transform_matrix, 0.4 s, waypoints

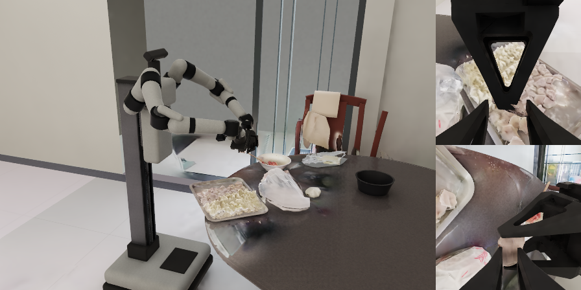R 451 -47 189, -2 64 -77, 2 77 64, 13. L 450 -33 176, 2 -95 -31, -100 -2 0, 36. Camera 906 -1659 820, -32 88 -34, 94 34 0
right matrix: -1.000 0.022 -0.020 0.451 0.004 0.771 0.637 -0.047 0.030 0.637 -0.770 0.189; gripper: 0.013
left matrix: 0.011 -1.000 0.020 0.450 -0.310 -0.022 -0.950 -0.033 0.951 0.004 -0.311 0.176; gripper: 0.036

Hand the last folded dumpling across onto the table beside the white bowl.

right matrix: -1.000 0.022 -0.020 0.451 0.004 0.771 0.637 -0.047 0.030 0.636 -0.771 0.189; gripper: 0.012
left matrix: 0.014 -1.000 0.020 0.450 -0.316 -0.023 -0.948 -0.034 0.949 0.007 -0.317 0.173; gripper: 0.037
